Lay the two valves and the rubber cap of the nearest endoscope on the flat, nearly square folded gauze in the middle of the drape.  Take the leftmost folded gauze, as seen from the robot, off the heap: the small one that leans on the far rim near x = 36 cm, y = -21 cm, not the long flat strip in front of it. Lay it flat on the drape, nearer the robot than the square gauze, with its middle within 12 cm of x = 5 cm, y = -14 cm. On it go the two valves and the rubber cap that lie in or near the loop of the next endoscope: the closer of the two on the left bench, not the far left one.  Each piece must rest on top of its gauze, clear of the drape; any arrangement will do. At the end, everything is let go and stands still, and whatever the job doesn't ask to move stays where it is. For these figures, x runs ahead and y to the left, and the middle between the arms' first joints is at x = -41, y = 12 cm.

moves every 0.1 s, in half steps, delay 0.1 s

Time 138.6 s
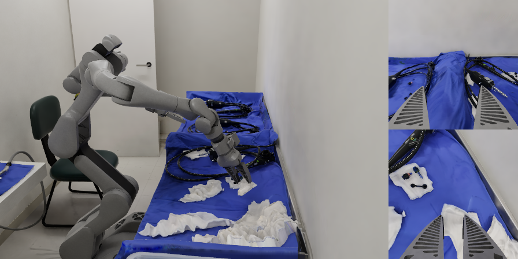C520 R554687600549586512576465445044e433590572 L488665750593535489489499401119e327611766

R450502523499496506500
R448504525501494506500
R448504523501496508500
R450502521499496508500
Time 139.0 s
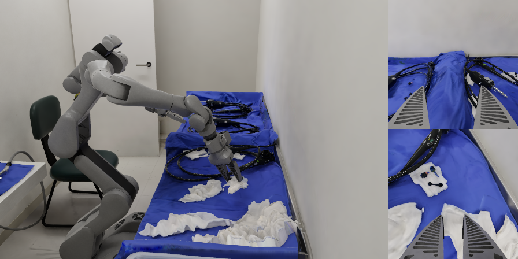C520 R544688604544589513579469447044e430588570 L488665750593535489489499401119e327611766

R448502523499494508500
R448502525501494508500
R450502523499496506500
R450504523499496506500
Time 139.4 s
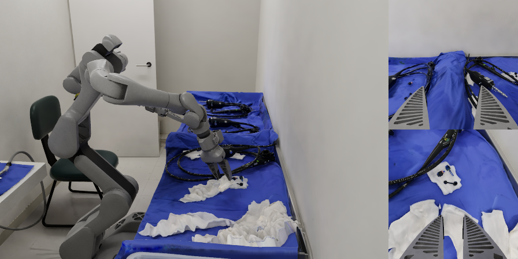C520 R533689609538591514582473450044e426587568 L488665750593535489489499401119e327611766

R448504523499496508500
R448504523501496508500
R446504525501496508500
R446504525501496508500
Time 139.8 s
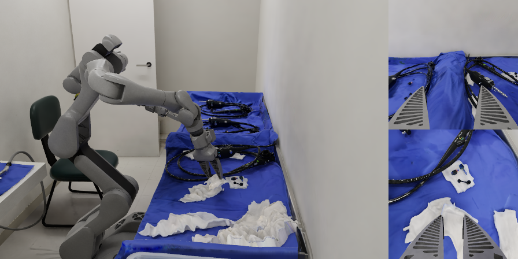C520 R523690614533593515585477452044e424587567 L488665750593535489489499401119e327611766

R448504525499494508500
R448504525499494508500
R446504527501496508500
R446504525501496508500e490486497
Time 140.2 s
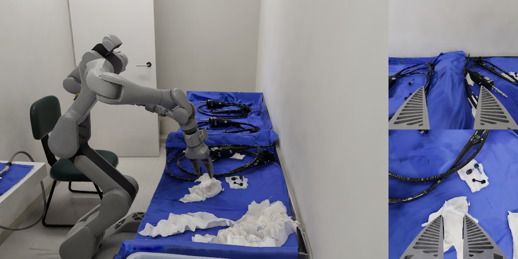C520 R512691619528595515587482455044e422586567 L488665750593535489489499401119e327611766

R448504523501496506500e492484497
R460494524498494504500
R458494526498494504500
R450502525499496506500
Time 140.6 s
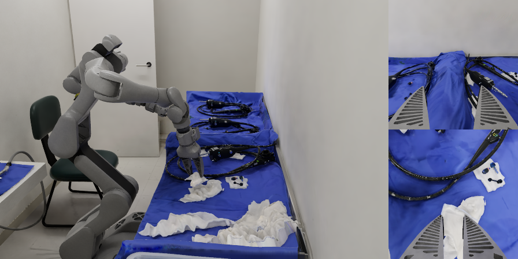C520 R502692624522596516590486458044e420585566 L488665750593535489489499401119e327611766

R448504525501496508500
R448506523501494510500
R448508523499492512500
R448512525499494510500e512490503
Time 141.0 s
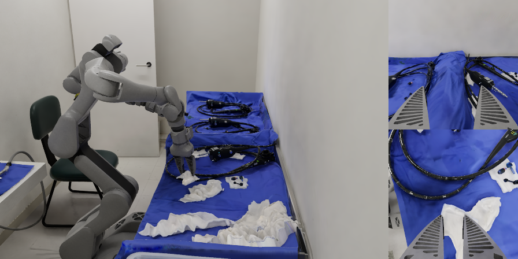C520 R492693628516597517592492461044e420584566 L488665750593535489489499401119e327611766

R448516527499496508500
R466524522
R474536517
R481544512
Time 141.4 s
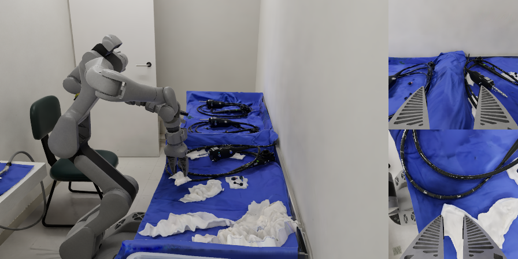C520 R483697632512598516592495462044e421584567 L488665750593535489489499401119e327611766

R489546509
R496536504
R498526502
R502514502e506492501
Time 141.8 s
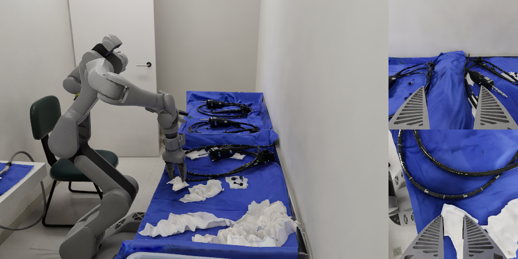C520 R481704634511598516593496462044e422586567 L488665750593535489489499401119e327611766

R502508500e504490502
R510496501
R508498501
R504500502502498498518
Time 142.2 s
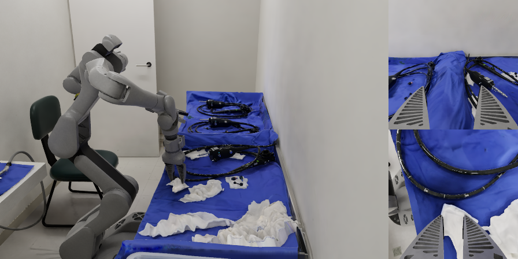C520 R481706633510598516593496463044e423586567 L488665750593535489489499401119e327611766

R504500502502498498518
R502498502500500500511
hold
hold
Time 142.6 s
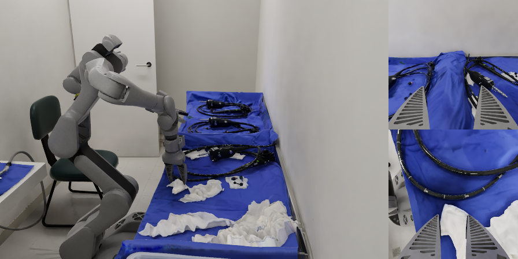C520 R481706634511598517593496463060e423586567 L488665750593535489489499401119e327611766

hold
hold
R510496497
R516490494
R509472493
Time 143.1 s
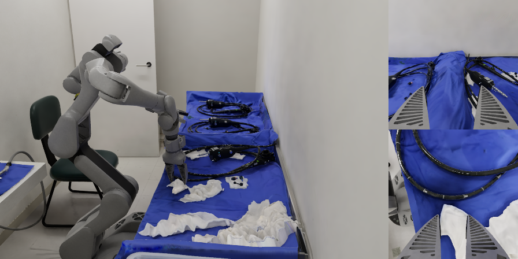C520 R482706633510598517593496463060e423585567 L488665750593535489489499401119e327611766

R501456494
R492434497
R486420501
R492446503
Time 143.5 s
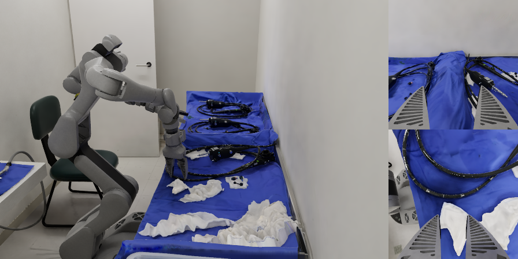C520 R481696632510598516593496463060e421583566 L488665750593535489489499401119e327611766

R500478502e494484499
R498496502e500488500
R502496504
R502498504
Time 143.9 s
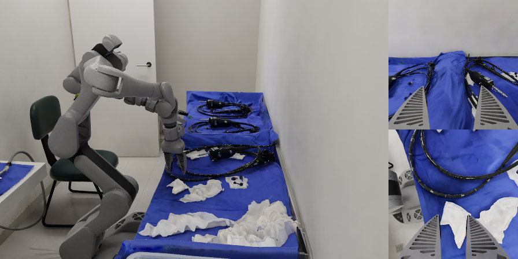C520 R481691632511598516593496463060e419580566 L488665750593535489489499401119e327611766

hold
hold
R500486484 L512504521501500508495
R503470466 L524508540502500516495
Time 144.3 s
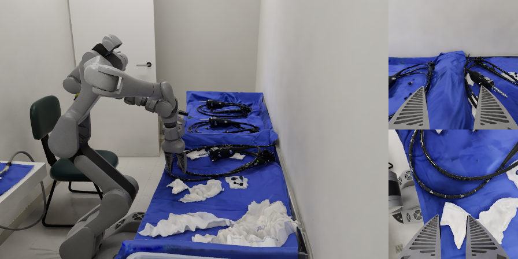C520 R480691632511598516593496463060e418580566 L488666751593536489489499401118e328612766

R512462455 L534502543500500518491
R515464452 L536500541500500518494
R519470450502504498500 L538498538500502518492
R525476449502506498500e470486497 L540496538502502518495
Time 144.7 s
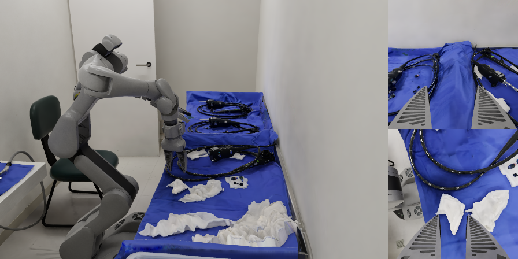C520 R482686623510598516593496463060e412580564 L493669761586549491490499401106e338627770

R529484451502512498500e480482498 L542494538502502516492e638600554
R547476447501514494500 L542492538502502516495e611534601
R539488448502514498500 L541498546502500518491
R531496449502514500500 L538506562504500524494e601412683
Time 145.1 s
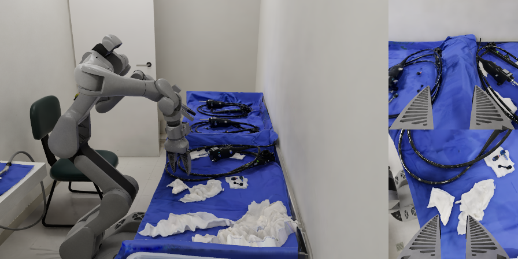C520 R487683613512598517590496456060e407579564 L499669767581558489489497401095e358640781

R531498449502512498500 L540506580507500529490e623394687
R531498449502512498500e498484500 L545502592508498535494e637366683
R529500449502514500500e504478500 L550496599508498539489e648332674
R543490443502512496500 L553494603508496541493e654306649
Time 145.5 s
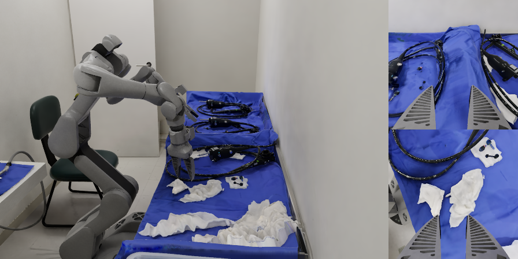C520 R492684603513598517585498448060e406579564 L503673773572568488488495401080e371628802

R537494446502512498500 L552494601510496543487e652298613
R531498449502512500500 L549500590512498539491e642312568
R529500451502512500500 L544504574512500535484e629338527
R527502451502512500500 L534512557508502535490
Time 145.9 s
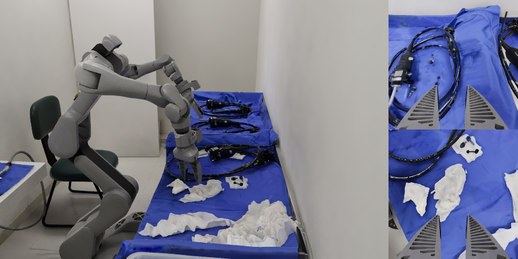C520 R499683592517597517581497441060e408577564 L511673789553585492490497401061e396598820

R527502451502512502500e518482502 L531512551506502536483
R525502449502512502500e522480504 L535506553508502535490
R527502445500510500500 L543498552511494527482
R515502468500506500500 L549478531507494513488e595488486
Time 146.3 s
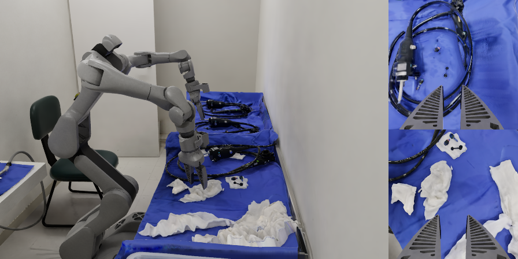C520 R505682582518597517575497434060e411575564 L512681797530595495490497401038e417579818

R501504492 L557462528507494507494e577484490
L553454523504496504500e560480492
L548450517e544480494
L543450512e526482495
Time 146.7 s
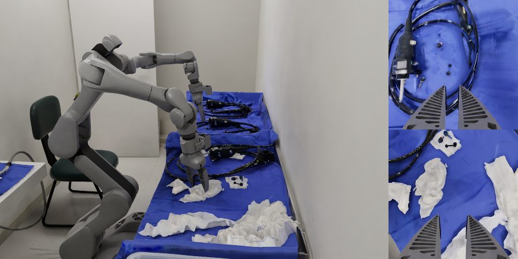C520 R506683579518597516574497433060e412574564 L513683800523597497492499400027e425580817

L539452504501500492500
L522472502
L504494500
hold
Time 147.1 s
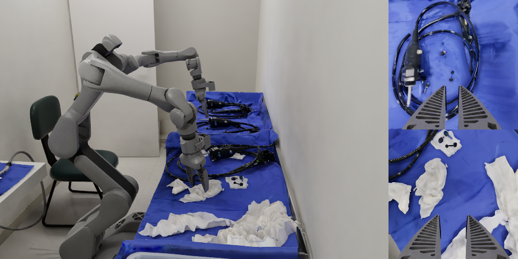C520 R506683579518597517574498433060e412574564 L519677801526597498493500400028e428578816

hold
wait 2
R512500483500504500500 L506516503501506508508
R512500483 L506516503501510514508
R515502470500506500500 L541496504500518516505e601404466
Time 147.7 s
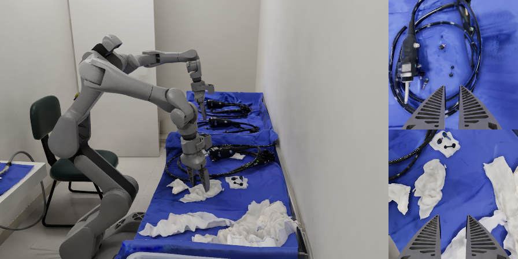C520 R508683578519597517573498432060e413574565 L515683801520598499491500400032e431577816

R520502464502510500500 L555496505500524524500e644386429
R525502451502512500500 L560506514503532532500e678390394
R523504451502510502500 L559510530507530527500e664400391
R523504451500510502500 L558506555514524521500e642412395
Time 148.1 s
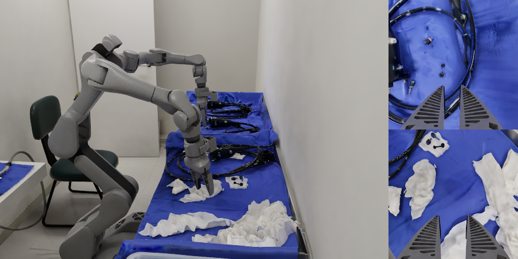C520 R512682571520596517569499427060e416574565 L516693795509599491484493402035e443574811

R523504453500510500500 L555504571517518510500e608432411
R523504453500510500500 L553508565514512503500e574456432
R513504471500508500500e521496506 L550514537508506495500e544484457
R503504488 L532530503501504494500
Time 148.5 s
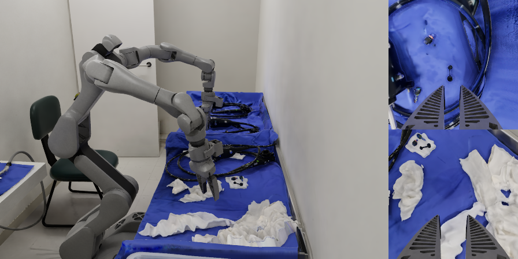C520 R517683563521596517564500423060e421575566 L520699803500600497476497403035e459567800

R499500494 L512536495
R503496494 L500538498
R501498494 L500528498
R501500494 L498520496
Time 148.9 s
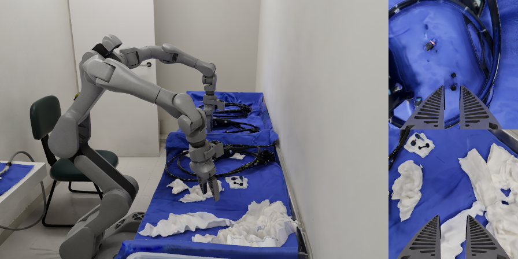C520 R517683563521596517563500422060e422574567 L523705803502600498475498403035e462569797

R502500496 L500510496
L500506498e507498491
hold
L510496495
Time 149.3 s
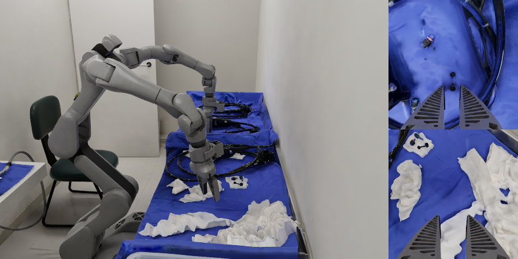C520 R517683562521596516563499422060e422574567 L522707803501600498475498403035e463570796

L506498495500500500495
L504498498500500500495
L500500498500500500492
L498500498500500500492
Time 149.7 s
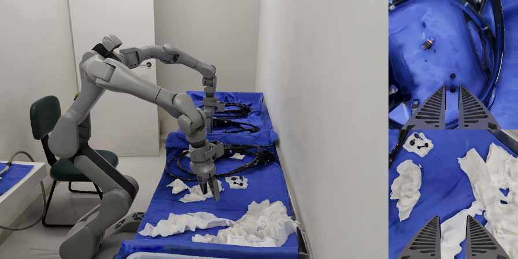C520 R517683562521596516563499422060e422574567 L523707803502600498475498403028e463569796

L500500500500500500492
L500500502500500500492
L500500502500500500492
L502500500500500500493
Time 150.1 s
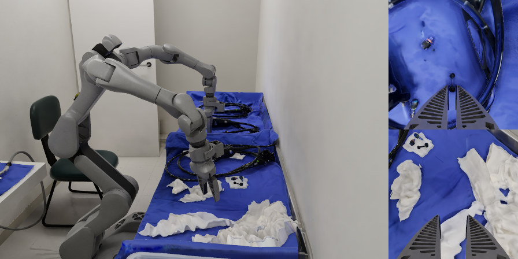C520 R517683562521596516563499422060e422574567 L523707803501600497475498403016e463570796

L502500500500500500494
L500500500500500500495
L500500500500500500495
L504494502500500500506
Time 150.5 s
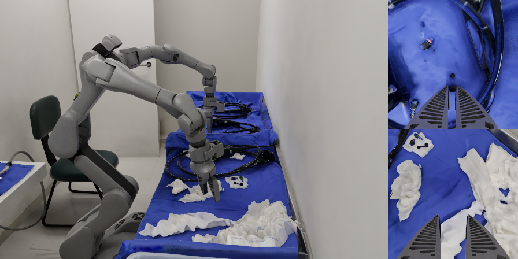C520 R517683562521596516563499422060e422574567 L523707803501600497475498403014e464569796

L510490503
L509470505
L502454502
L497436494
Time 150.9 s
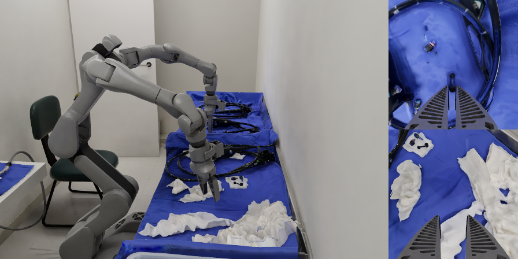C520 R517683562521596516563499422060e422574567 L524703803502600497475498403014e463568795

L495428488
L497434488
L496434482
L494432482e484456500
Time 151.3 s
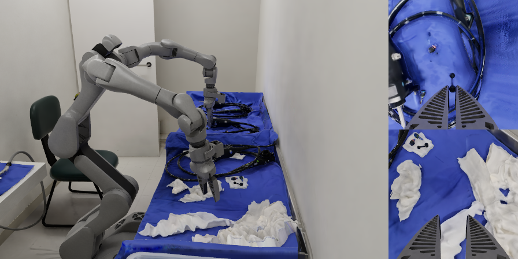C520 R517683562521596516563499422060e422574567 L523691801501600498475498403014e460561798

L494436482e487454495
L507448487
L507458487
L497466492
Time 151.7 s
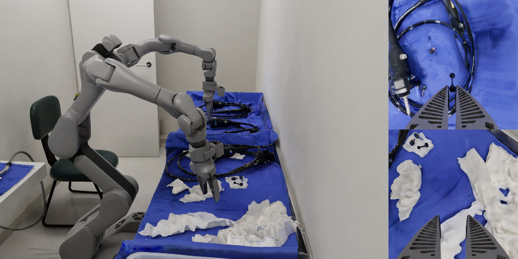C520 R517683562521596516563499422060e422574567 L522681798502600497475498403014e457555798

L495468492
L497474492e499468486
L497478492e502466482
L515470488
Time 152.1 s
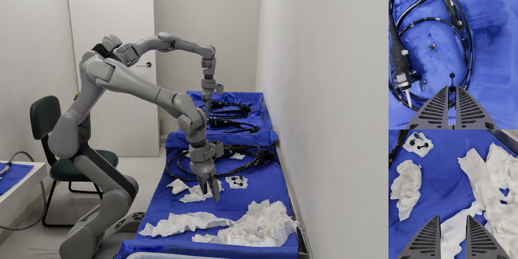C520 R517683562521596516563499422060e422574567 L520677798500600498476498403014e456551797

L511478487
L499488492
L495488492e502474482
L495488494e504470478
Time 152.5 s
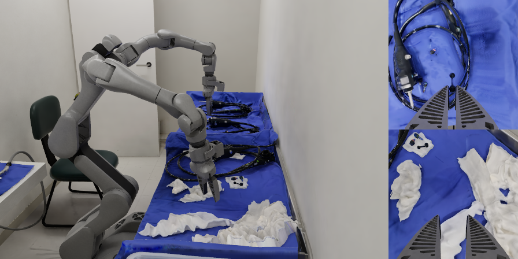C520 R517683562521596516563499422060e422574567 L521674797501600498476498403014e456548795

L513478489
L509486489
L500498496
hold
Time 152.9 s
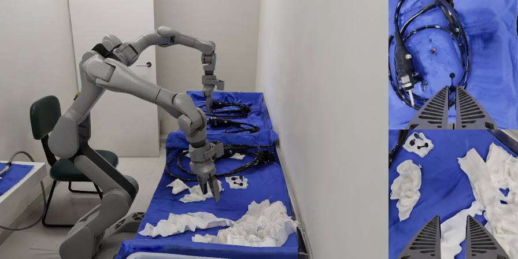C520 R517683562521596516563499422060e422574567 L521671796502600498475498403014e457544793

hold
L509498487500502498500e505498493
L538496454501508494500e516494478
L573492404503518488500e532490455
L593498348502528482500e547490429
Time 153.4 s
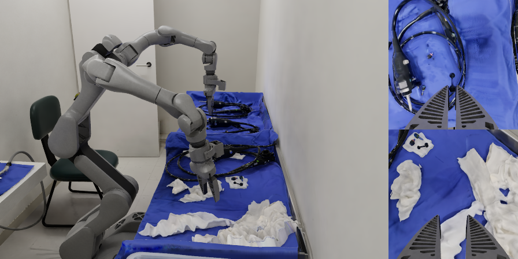C520 R517683562521596516563499422060e422574567 L526670789505600497472499404014e459543789

L596508293502534480500e555492408
L580516237498536480500e561502387
L539534193494534484500e561512369
L486552164491532489500e554524358
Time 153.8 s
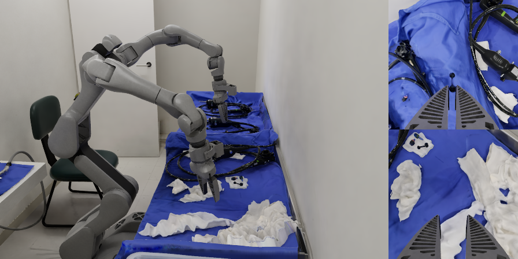C520 R517683562521596516563499422060e422574567 L544671744518598493452502412014e468542772

L473540294496520496500e531520410
L433546298494518501500e523528409
L386554244492516503500e518536384
L400544307492514505500e513528412
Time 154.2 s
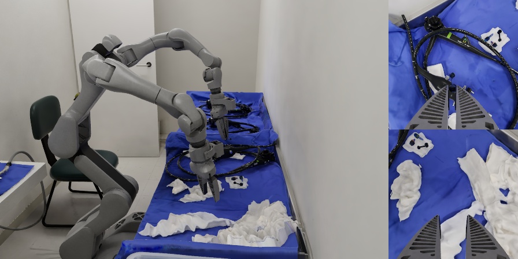C520 R517683562521596516563499422060e422574567 L537678693520597484441499420014e475546751

L373550338497512508500e506534415
L330546312495508513500e498540402
L277550301496510519500e491546390
L295544362502508518500e487542409
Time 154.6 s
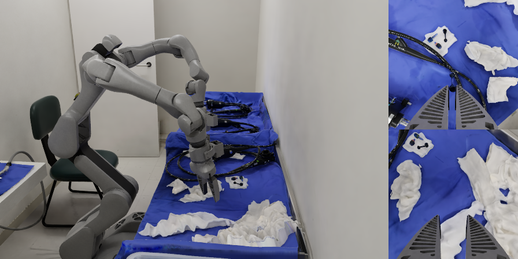C520 R517683562521596516563499422060e422574567 L507686654512597478436491424014e476553732

L334530410503506514500e485534433
L395518452503504510500e490520461
L454510483e496508484
L492504497
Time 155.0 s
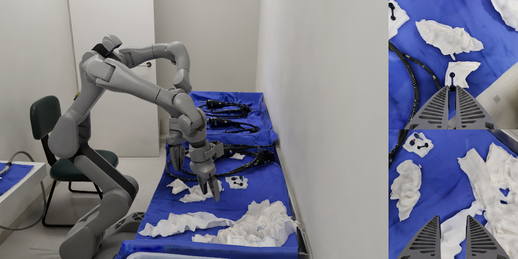C520 R517683562521596516563499422060e422574567 L479691638502598479434486426014e474558720

hold
hold
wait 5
L500520496
L499540494
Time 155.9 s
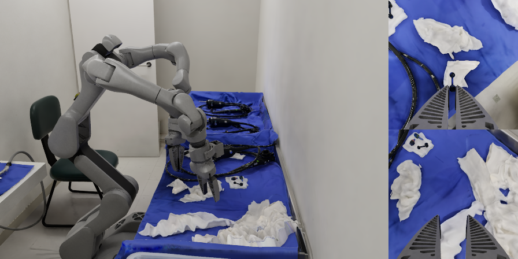C520 R517683562521596516563499422060e422574567 L479692638502598479434486426014e473559719

L499548492
L497544490
L497536492e508540501
L499530494e509538505
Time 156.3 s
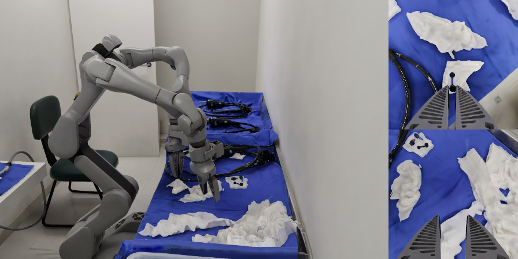C520 R517683562521596516563499422060e422574567 L479699636502598479434486426014e474565717

L498524500
L500516502
L502508500
L502504500
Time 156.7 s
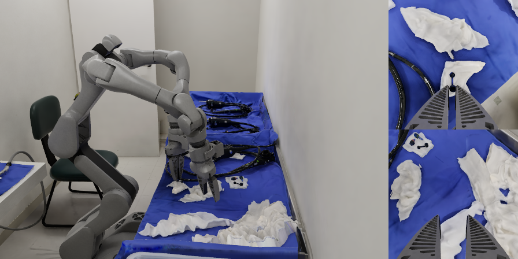C520 R517683562521596516563499422060e422574567 L479703635502598479435485426014e475569717

L500502502
hold
L500502502500500498514
L500502502500500498509
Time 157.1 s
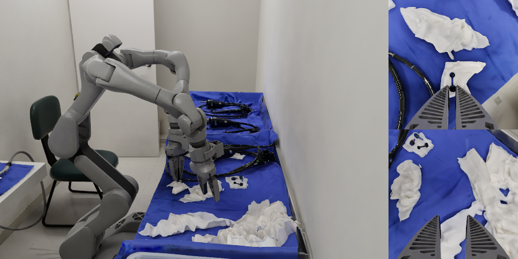C520 R517683562521596516563499422060e422574567 L479703635502598479434485426016e474570717

L502502502500500500505
hold
hold
hold
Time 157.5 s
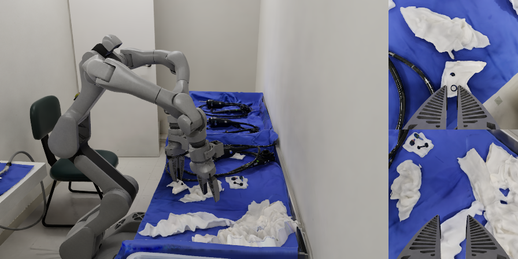C520 R517683562521596516563499422060e422574567 L479703635502598479434486426023e474570717

L506496499
L514490501
L514474503
L510458503
